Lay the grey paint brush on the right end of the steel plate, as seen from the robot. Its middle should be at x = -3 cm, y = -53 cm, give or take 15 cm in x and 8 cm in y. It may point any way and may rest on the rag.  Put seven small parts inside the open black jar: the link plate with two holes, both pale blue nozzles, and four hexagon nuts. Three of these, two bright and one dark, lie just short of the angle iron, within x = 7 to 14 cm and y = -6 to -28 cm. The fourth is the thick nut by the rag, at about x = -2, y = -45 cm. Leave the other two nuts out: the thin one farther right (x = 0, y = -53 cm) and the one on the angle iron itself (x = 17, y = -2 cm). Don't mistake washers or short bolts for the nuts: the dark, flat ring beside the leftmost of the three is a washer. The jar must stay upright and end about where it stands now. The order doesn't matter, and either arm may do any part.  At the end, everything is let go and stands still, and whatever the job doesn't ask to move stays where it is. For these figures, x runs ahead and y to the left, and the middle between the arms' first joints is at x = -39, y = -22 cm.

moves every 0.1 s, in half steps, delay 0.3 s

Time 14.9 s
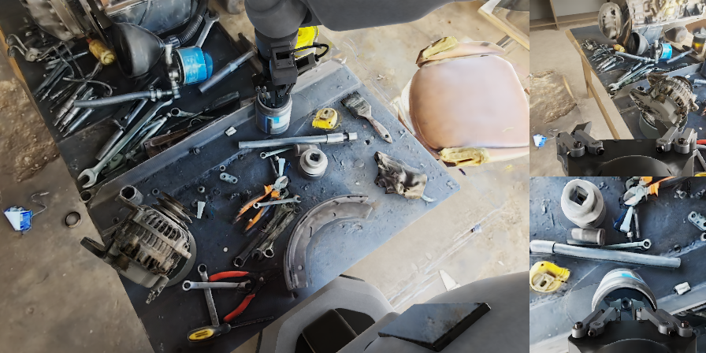C569 R502680355495600497403495478021e580559332 L416625224480555581597503522090e501597107

R504506500
R503504502
hold
hold
R500484500
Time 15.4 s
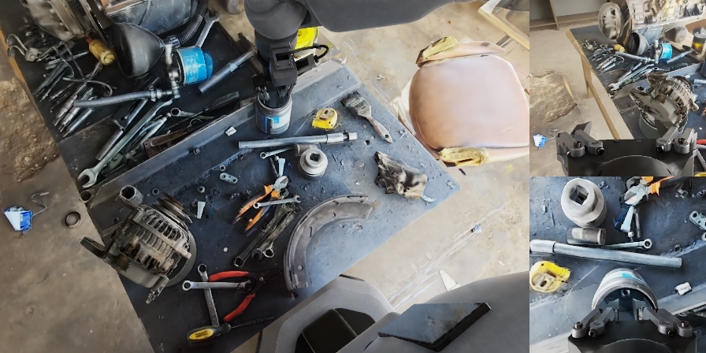C569 R502680355496600498403495478020e580559332 L416625224480555581597503522090e501597107

R500470500
R499432502
R497402501
R483402486
R474422464
R454456423505486503500
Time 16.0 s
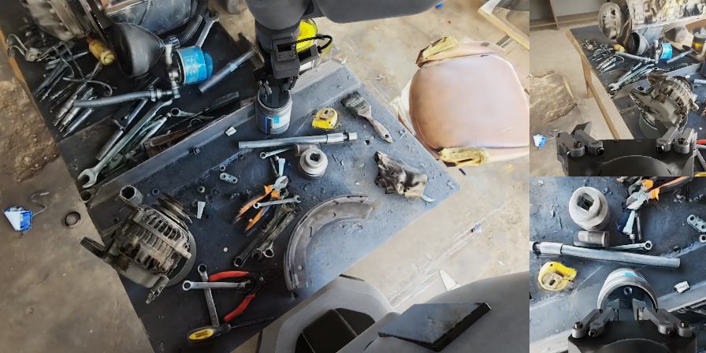C569 R503667354496600498402496478020e581553331 L416625224480555581597503522090e501597107

R435474396509476505500
R437504390507472504504
R445520408510472503500
R459568439510470503500
R466606459509466505500
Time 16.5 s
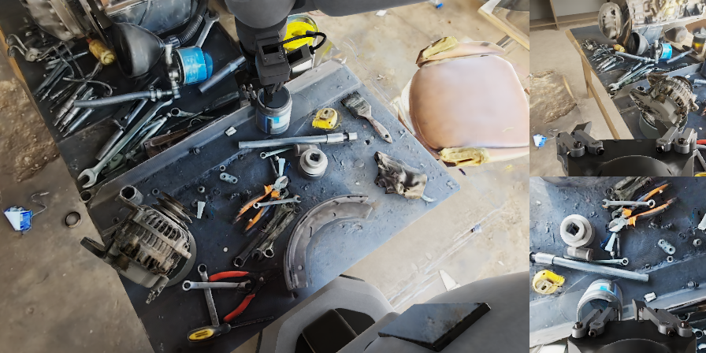C569 R492659337493600502406494467021e578548328 L416625224480555581597503522090e501597107

R488624484506478501500
R495616497503486499500e478584515
R497582505501494498500e491574516
R496552500
R492516502
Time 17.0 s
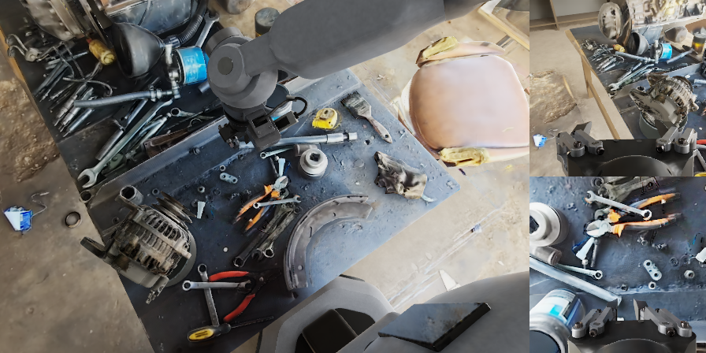C569 R485683330489599509416496445024e569555328 L416625224480555581597503522090e501597107

R496504500
R497498498
hold
hold
hold
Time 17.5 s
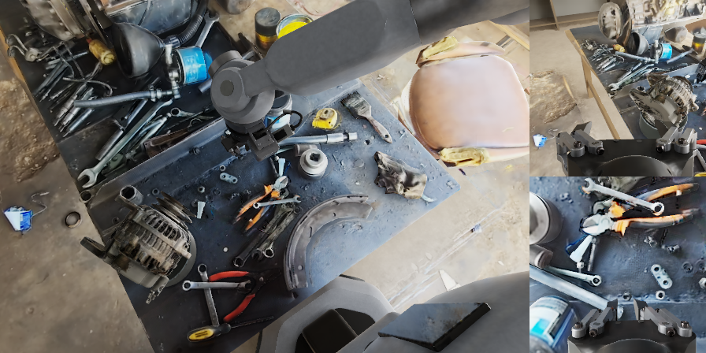C569 R484690330490599508416495445024e567564330 L416625224480555581597503522090e501597107

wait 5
R499512502
R497522501
R500532500
R502536504e503540506
R501528505e509540508
R502518501
R501506503500500500476
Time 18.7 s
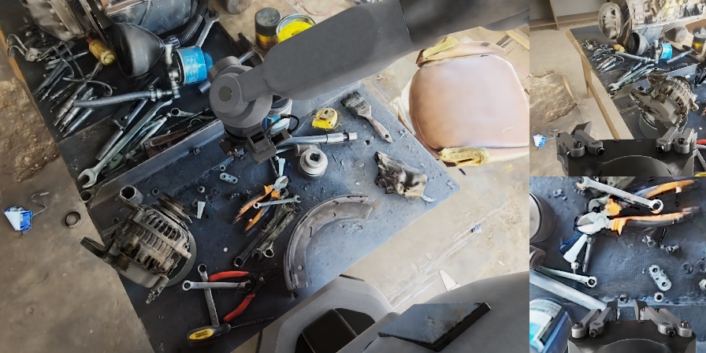C569 R484694330489599508417496445024e566567330 L416625224480555581597503522090e501597107

R503504502500500500476
R503502502500500500486
R503502502500500500487e510512503
R503502502500500500487e510512503
hold
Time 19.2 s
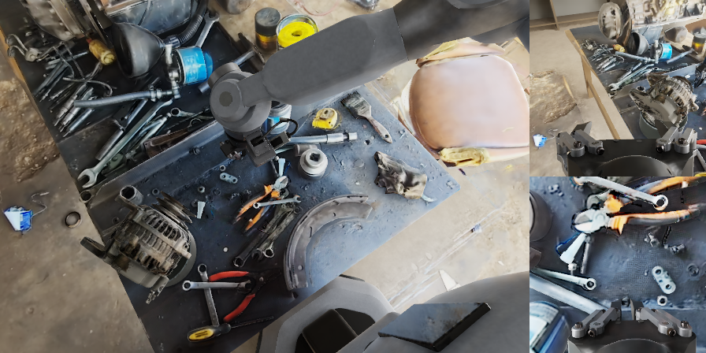C569 R483696330489599508417495445014e567571330 L416625224480555581597503522090e501597107

hold
R503488499
R504474498
R502438492500502500490
R503408490
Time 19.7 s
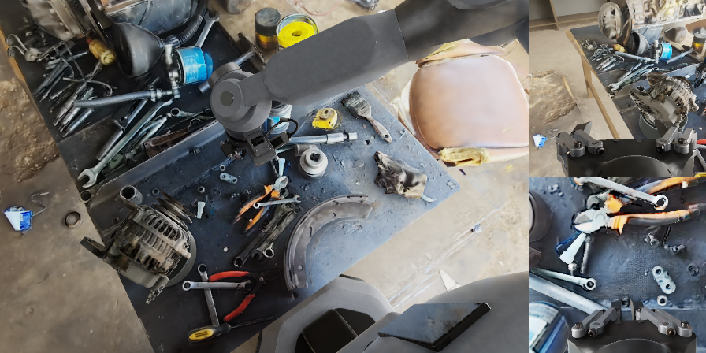C569 R484696330490599508416496445014e569571331 L416625224480555581597503522090e501597107

R505382496496512500490e538454506
R512372500491522499490e538450501
R517384519491526499490
R528400539492528498490
R542444568492528498490
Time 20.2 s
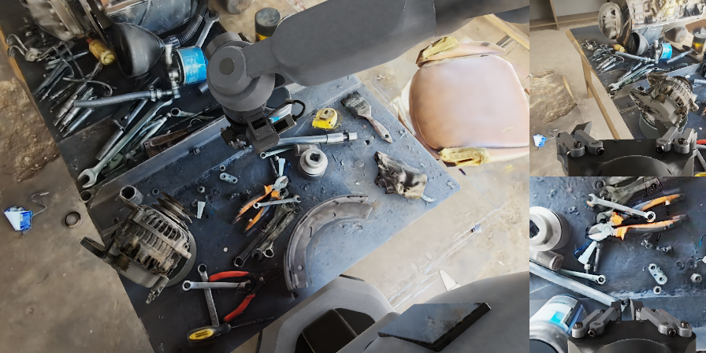C569 R487674329492600504412495454014e574562331 L416625224480555581597503522090e501597107

R548476590492528498490e532476500
R553500593492522498490e523482500
R550504598498514499490
R537506568498508499490
R523504541
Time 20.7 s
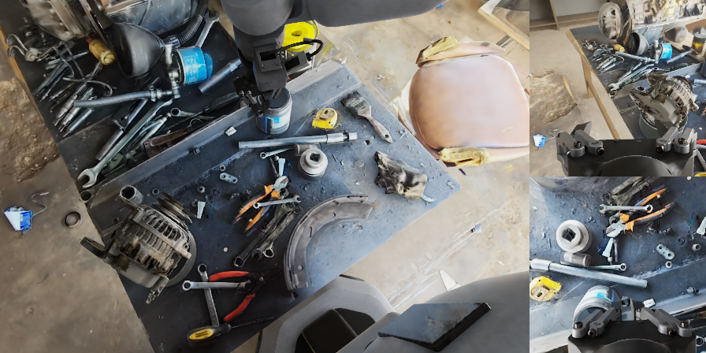C569 R498661347495600498403495476014e583555332 L416625224480555581597503522090e501597107

R509502517e498490496
R505502507e496488495
hold
hold
hold
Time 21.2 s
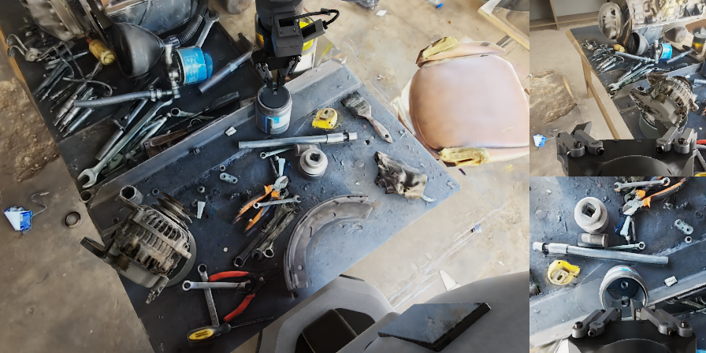C569 R503662355495600497402495479014e585554332 L416625224480555581597503522090e501597107

hold
R498512499
R498524499
R501548498
R502566501
R503570499e482526503
R503562499e483524502
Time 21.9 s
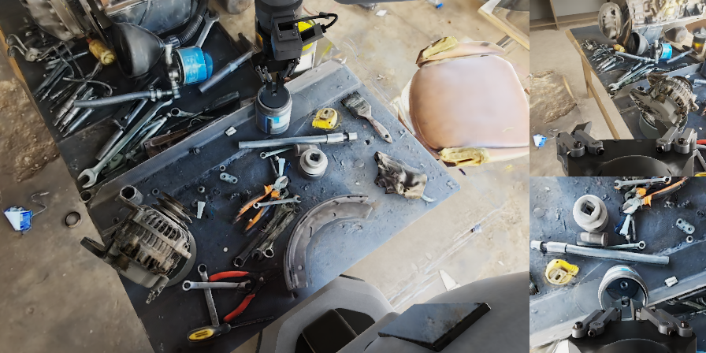C569 R502666355495600497403494478014e584555332 L416625224480555581597503522090e501597107

R503542502
R504530500
R502516501501500498514
R502508501501500498506
R501504503
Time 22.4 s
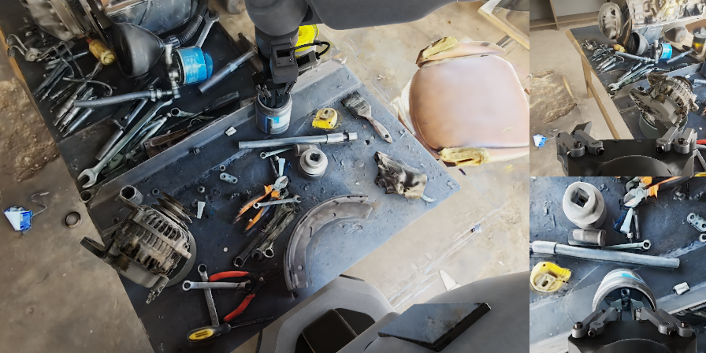C569 R502679354495600497403495478014e581560333 L416625224480555581597503522090e501597107

R502502504
R503502502
R502502501
hold
hold
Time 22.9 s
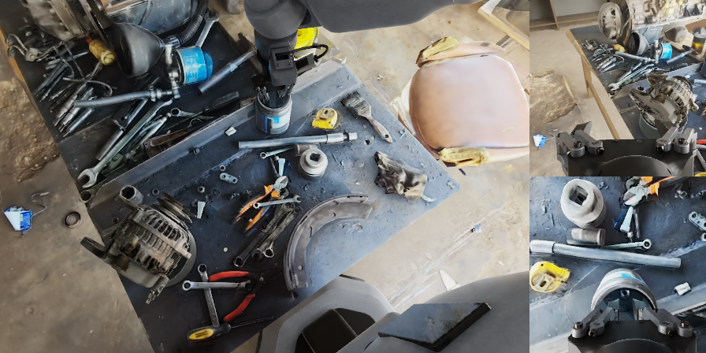C569 R502680355496600497403495478020e581561333 L416625224480555581597503522090e501597107

hold
R502484501
R500468500
R497428501
R497400501
R475404483
R457424462
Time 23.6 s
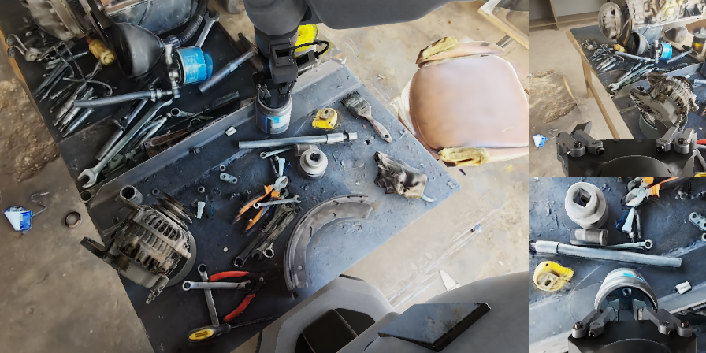C569 R503674354497600497402497478020e581558332 L416625224480555581597503522090e501597107

R427458426499486502500
R406478407501478503500
R399506391499472502506e413492471
R401522395499468502506e409506470
R424562419500468500500
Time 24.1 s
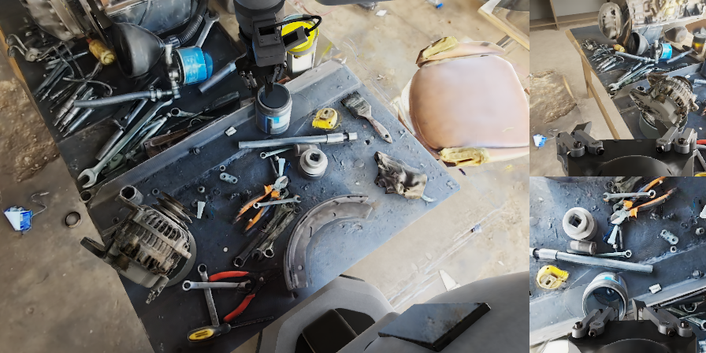C569 R490659342496600498404496471020e575551329 L416625224480555581597503522090e501597107

R439596437500472500500
R471616462498480499500
R489618482498488499500e479598509
R501588498e497588512
R497556489
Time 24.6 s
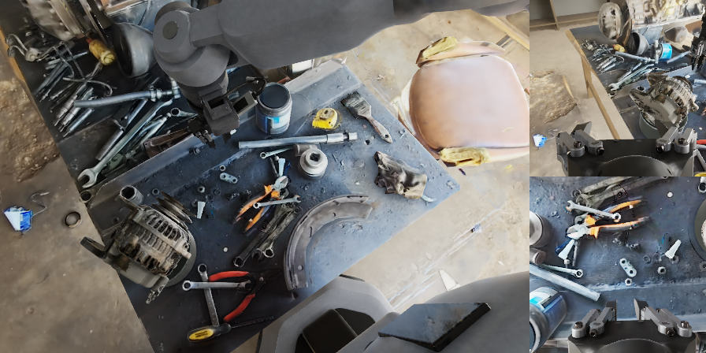C569 R473676322496600497415495448025e558559324 L416625224480555581597503522090e501597107

R495518501
R496504500
hold
hold
hold
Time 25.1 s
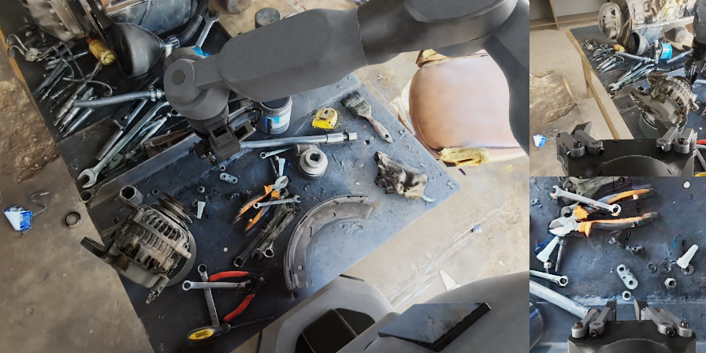C569 R473689323497600497416496446025e555572325 L416625224480555581597503522090e501597107

hold
R499510497
R500522496
R502532497
R503536499e505544503
R502526501e509542505
R500514496
R501502503499500502475
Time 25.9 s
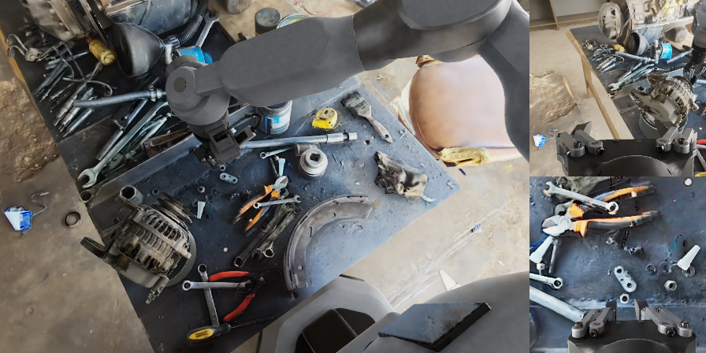C569 R473695323497600498416496446025e555574325 L416625224480555581597503522090e501597107

R502502504500500500475
R502502501498500499485
R503500499498500499487e503510502
R501500498500500500487
R503500499500500500487
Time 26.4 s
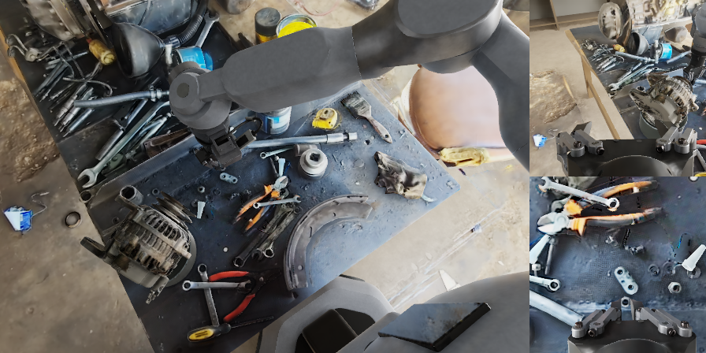C569 R473696322497600496416495446014e556579325 L416625224480555581597503522090e501597107

R502486501
R502472501
R500432504
R498400503500502500490
R506376517501512503490
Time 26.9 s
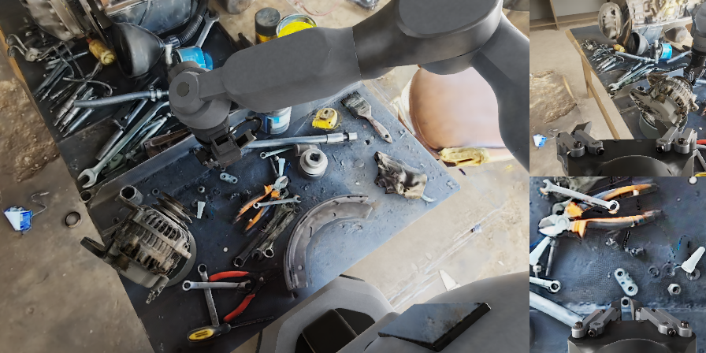C569 R473694322497600496416496446014e557577326 L416625224480555581597503522090e501597107

R519370527501520503490
R544390555502526501490
R560412572502528501490
R583454589502530501490e575448513
R588482595502528501490e573454510
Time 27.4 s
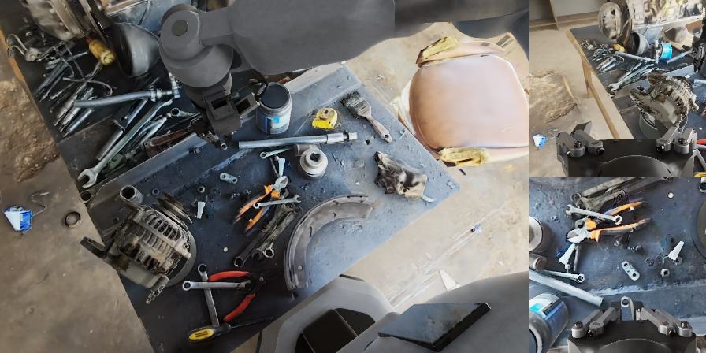C569 R480665330496600496408495460014e568563329 L416625224480555581597503522090e501597107

R591502594502520497490
R581506584501512498490
R553504556
R536502537e518482497
R514500515e501480494
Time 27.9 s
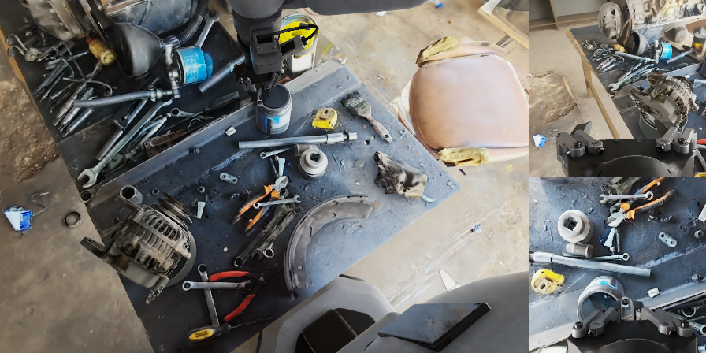C569 R498662350496600497403495477014e581555332 L416625224480555581597503522090e501597107

R507498511
hold
hold
hold
hold
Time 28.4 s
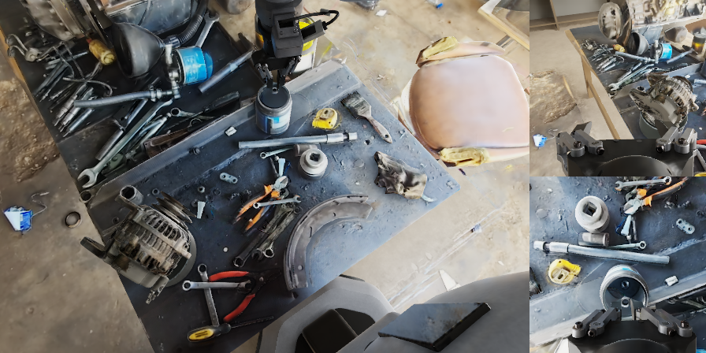C569 R502662355496600498403495478014e585554332 L416625224480555581597503522090e501597107

R500510500
R500524500
R499548497
R501564498
R503568499e482524503
R504562500e483522502
R505542503
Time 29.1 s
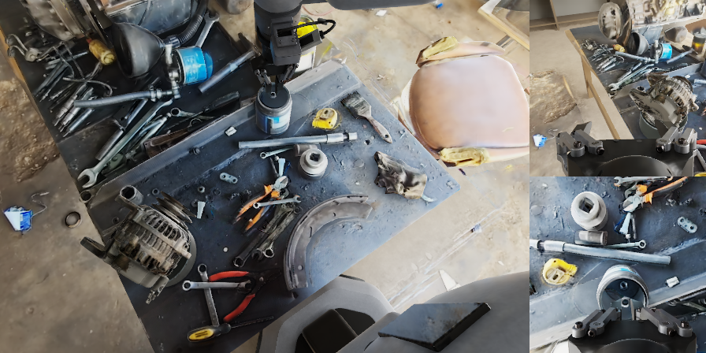C569 R502670354495600498403495477014e584557332 L416625224480555581597503522090e501597107

R503528502
R501512503500502500514
R502508501500502500506
hold
hold
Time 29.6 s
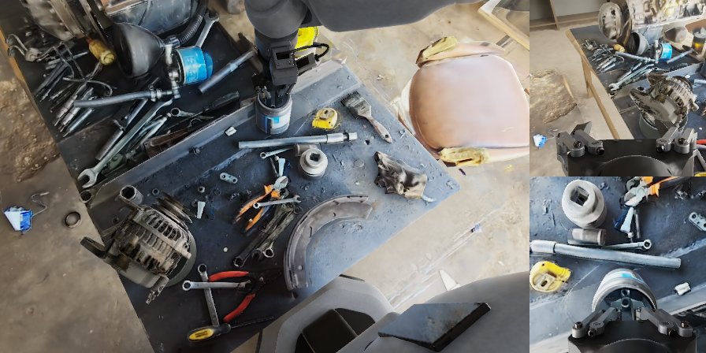C569 R502680354496600497403495478018e581561333 L416625224480555581597503522090e501597107

hold
hold
R502486501
R502472501
R499436502
R497408501
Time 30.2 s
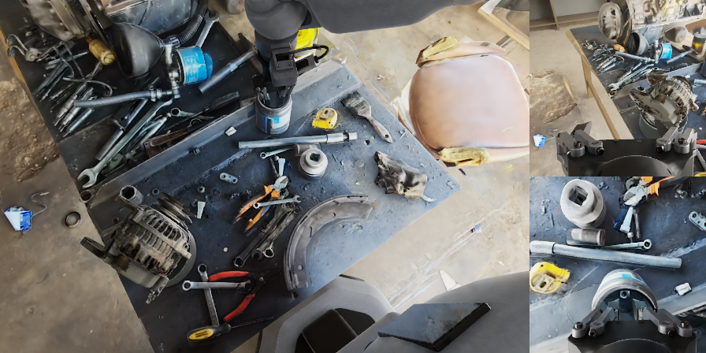C569 R502680354496600497403495478020e582560333 L416625224480555581597503522090e501597107

R486406488
R481420473502496501500
R463450432503480502505
R444470401504466505505
R437492381504446505508e464470482
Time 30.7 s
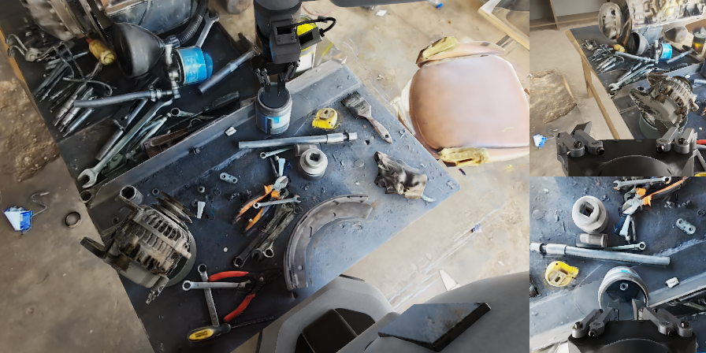C569 R501661351496600498403496476020e582551331 L416625224480555581597503522090e501597107

R440500387508436507505e463478483
R446520397509432505506
R448538403506432506500
R454574420504436505500
R462602439504440505500
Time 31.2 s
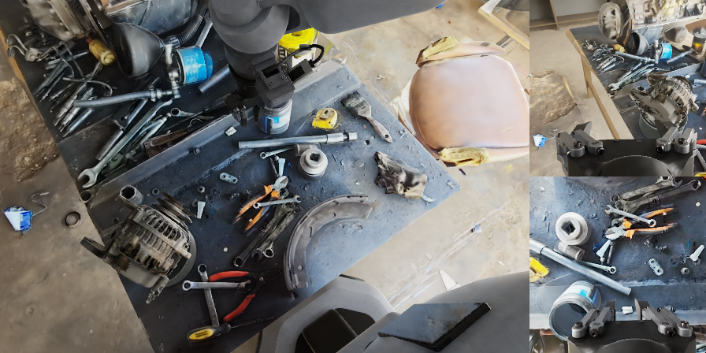C569 R488660327491600502423494436029e576549328 L416625224480555581597503522090e501597107

R477612464503458502500e468584512
R485606482500476500500
R489574496498490499500
R496548500
R496518502
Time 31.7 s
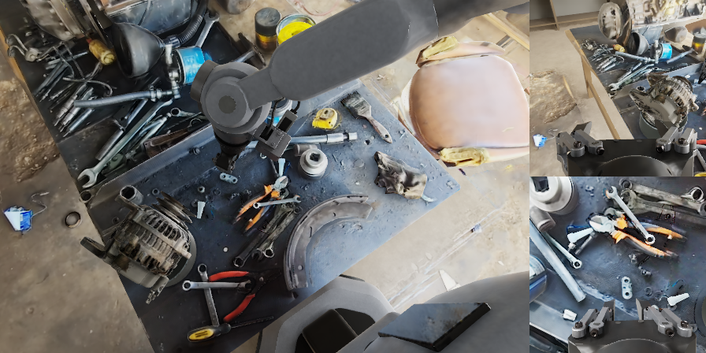C569 R480683315486599501459495409031e568561329 L416625224480555581597503522090e501597107

R500506500
hold
hold
hold
R498510499502496501500
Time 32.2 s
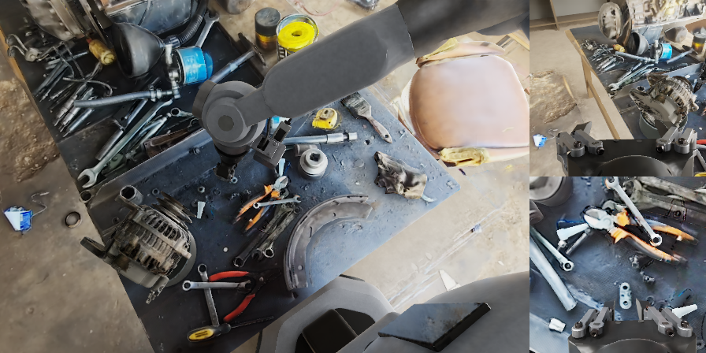C569 R480689316487599500459495409031e565568329 L416625224480555581597503522090e501597107

R496522500502492501500
R499532497
R500534500
R500526500
R500516500e489496496
R499506502500500500469e490488494
R499502502500500500469
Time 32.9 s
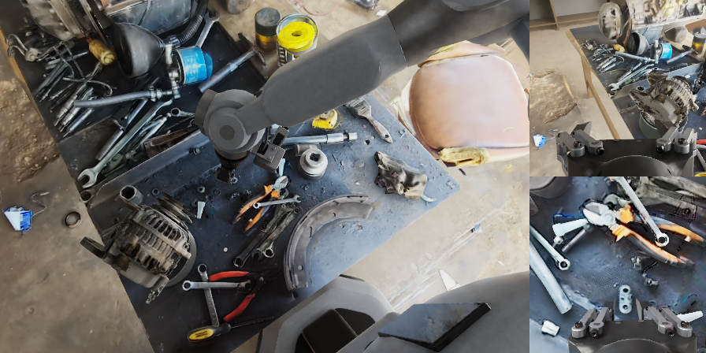C569 R479696315487599501463496407031e564570329 L416625224480555581597503522090e501597107

R501500503500500500480
R502500501500500500481
R502500501500500500481
hold
R503482499
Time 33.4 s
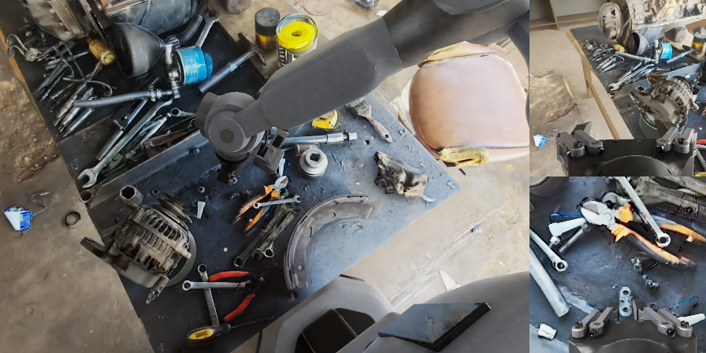C569 R479696315487599500463495407020e564567329 L416625224480555581597503522090e501597107

R504466500
R509422501500506500490
R514388496498514499490
R518366513497536498490
R530366529495556497490
R538394561496566495490
R546422580494568494490
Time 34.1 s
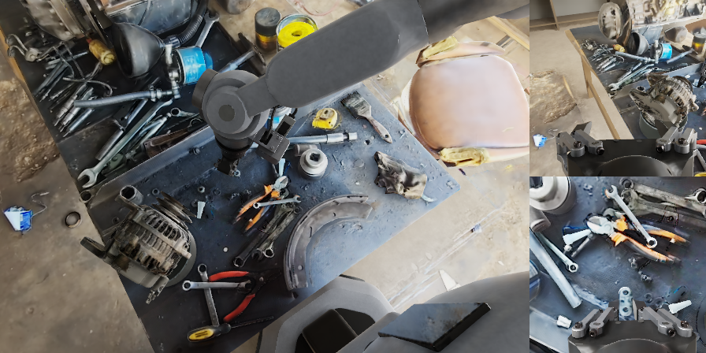C569 R483677315489599499450494414020e569558329 L416625224480555581597503522090e501597107

R556462604494572494490
R558484619494572494490
R563504619494556494490e535522516
R558510616496540495490
R544512581497522498490
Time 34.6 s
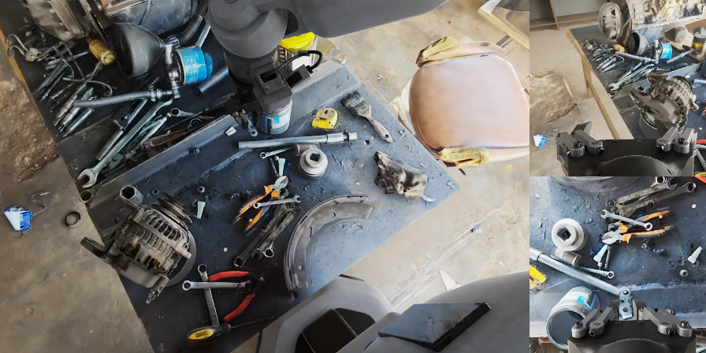C569 R494660336494600498408494461020e578547328 L416625224480555581597503522090e501597107

R527506553500508500490
R510502522
R503502506
hold
hold
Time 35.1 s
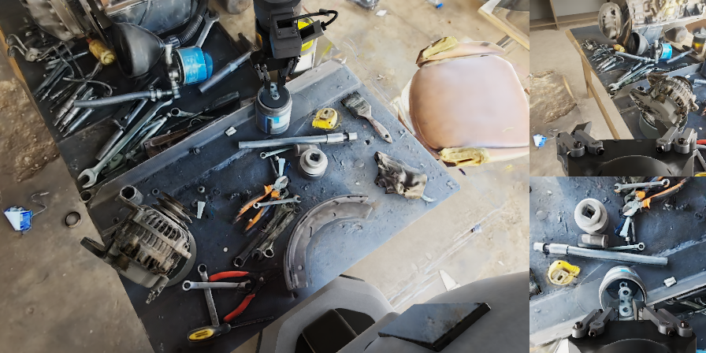C569 R502661355496600498402496478020e584551331 L416625224480555581597503522090e501597107

R500514500
R500526500
R503546499
R500560500
R501564498
R501560498
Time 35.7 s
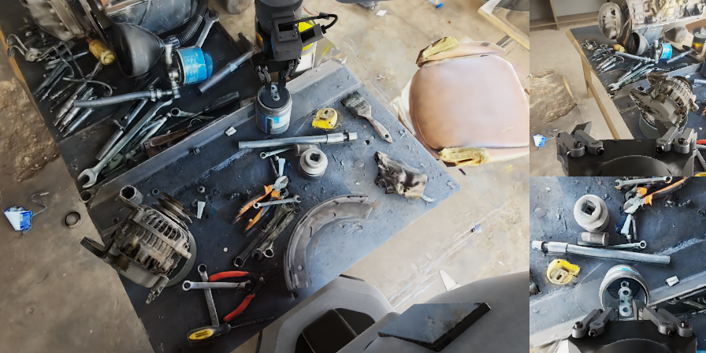C569 R502666355495600498403495478020e583553331 L416625224480555581597503522090e501597107

R501540498
R499526497
R497512501500500500514
R498506499500500500506
hold
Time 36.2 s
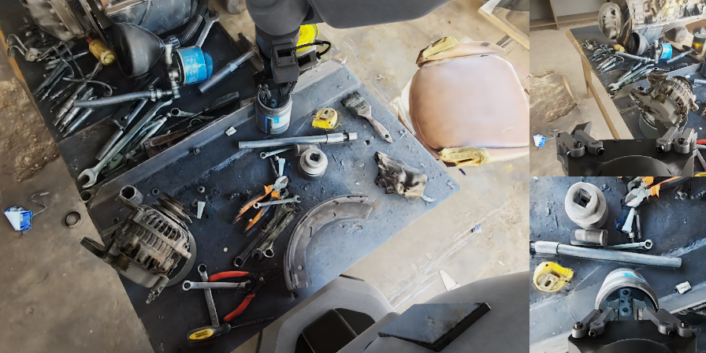C569 R503678355496600498402495478020e581559332 L416625224480555581597503522090e501597107

hold
hold
hold
R498484499
R498468499
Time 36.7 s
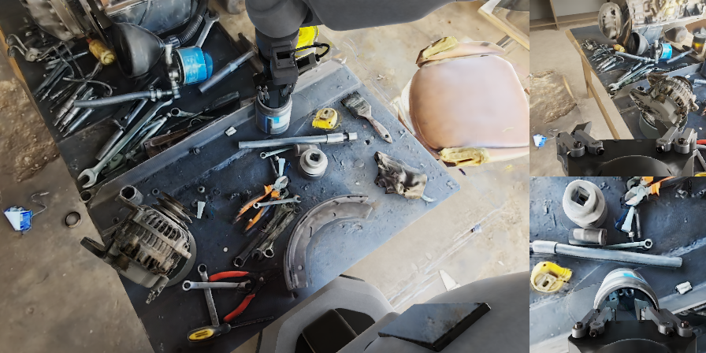C569 R503679355496600498402495478026e581559332 L416625224480555581597503522090e501597107

R497430501
R499402502
R480408479501498503500
R464430454501496503500
R444462412504480505500
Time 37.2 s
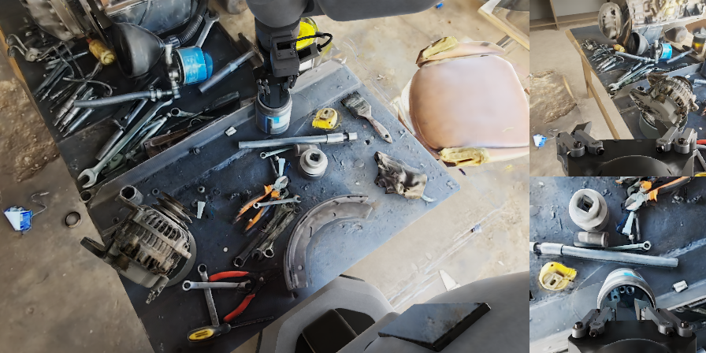C569 R503668355497600498402496479026e581554331 L416625224480555581597503522090e501597107

R427480391508466507500
R421498373511450509500
R420504375515440511500
R420520378515434513505
R418532381515432513505
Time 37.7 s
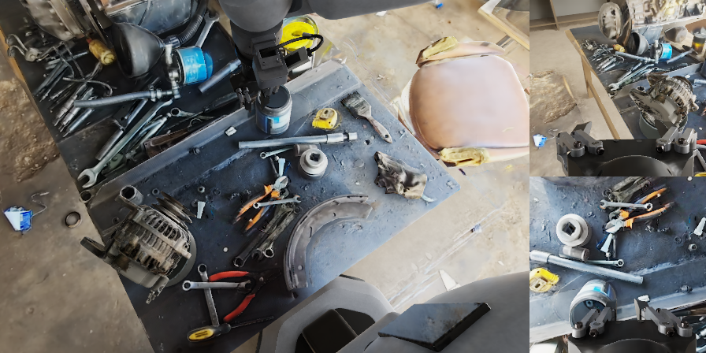C569 R488659334491600503410493457026e576547328 L416625224480555581597503522090e501597107

R428566401513440510500
R429592420511446509500e440586504
R451610460507466504500e456606512
R463614483501480503500
R479582504500492500500
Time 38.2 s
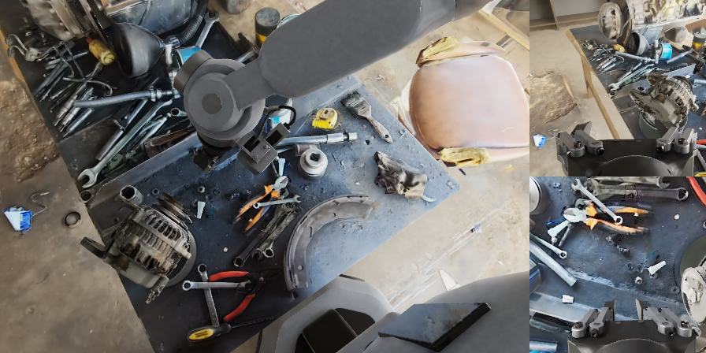C569 R468674309476597509450495413030e563553325 L416625224480555581597503522090e501597107

R493554508
R493520508e503538506
R499508502e509528508
hold
hold
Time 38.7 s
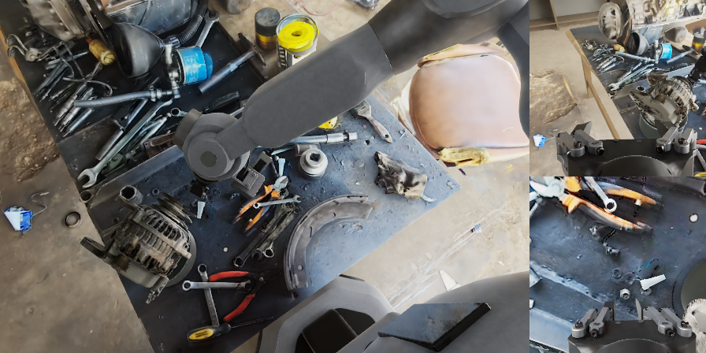C569 R464690308475597508456496410030e557568326 L416625224480555581597503522090e501597107

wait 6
R499512502
R497522501
R496532500
R493534500e499544502
R495526501e505540503
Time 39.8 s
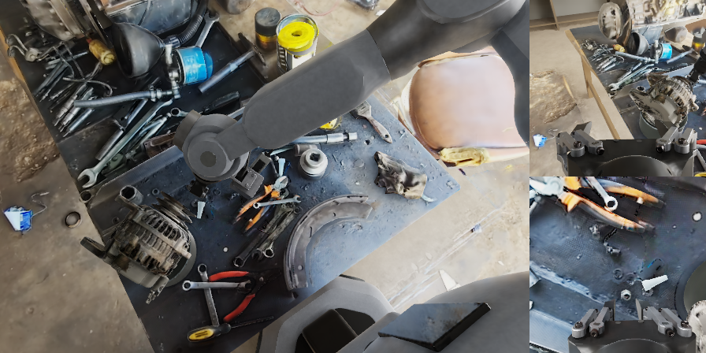C569 R463692309475596508455495411030e557573326 L416625224480555581597503522090e501597107

R497516498
R497504501499500502470
R498502499500500500470
R499500497500500500481
R499500497500500500486
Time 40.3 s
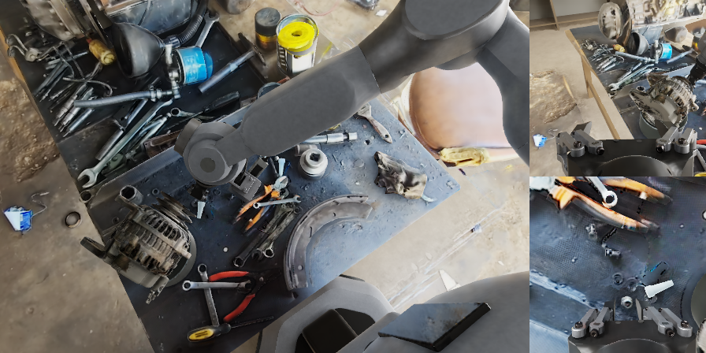C569 R462696309475596507455495411020e557578326 L416625224480555581597503522090e501597107

R498500496500500500486
R498500496500500500486
R498500496
hold
R504486498
R507470495
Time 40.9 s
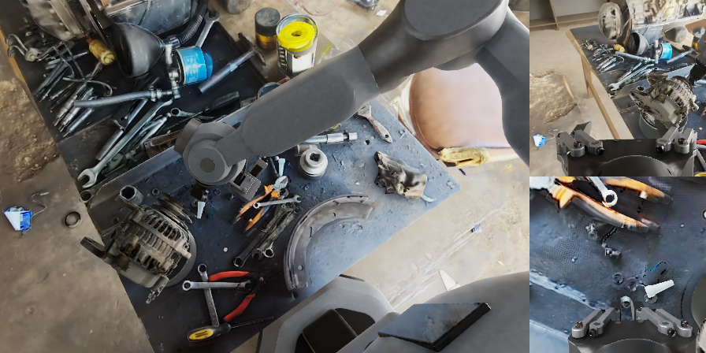C569 R462697309475597508455495411015e557577326 L416625224480555581597503522090e501597107

R515432495
R522402494499504502490
R537382508495520497490e550444517
R552380523492534493490e556444516
R561398554490546494490
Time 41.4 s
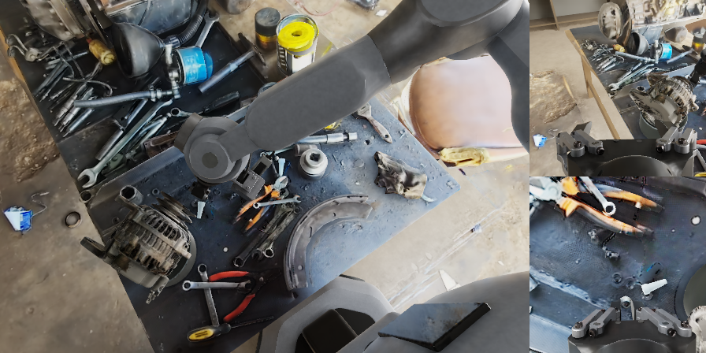C569 R466685308475597507453495412015e562572328 L416625224480555581597503522090e501597107

R570418579486554492490
R577448602485562489490
R573464614486564488490
R575486617488558489490e540470502
R576496625490552490490e535470499
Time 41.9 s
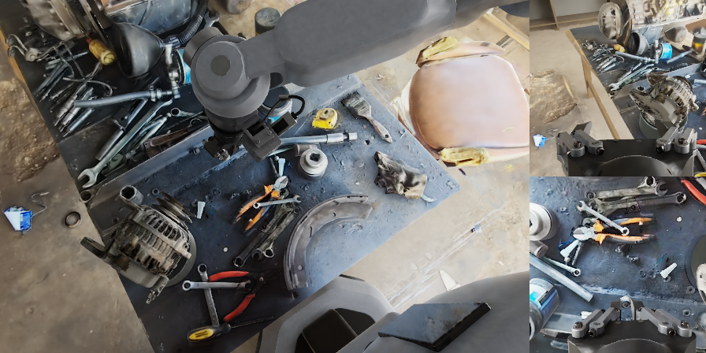C569 R484662324489599503416492446015e576560332 L416625224480555581597503522090e501597107

R573502621495538493490
R566504610498524496490
R546504573497510498490e517486498
R531504546e505478496
R514498524
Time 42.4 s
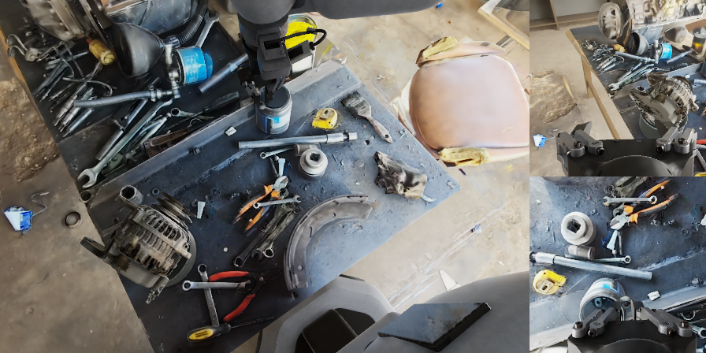C569 R499661349495600498403495476015e584556332 L416625224480555581597503522090e501597107

R504498509
hold
hold
hold
hold
